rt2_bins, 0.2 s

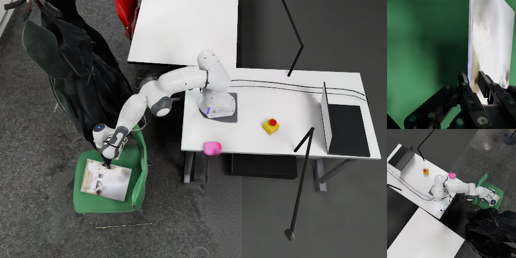R 622 348 -188, 2 31 -95, 8 95 31, 21. Camera 47 970 1611, 3 -45 -89, -100 -6 0

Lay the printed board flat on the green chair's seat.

0 127 124 121 128 128 128 255
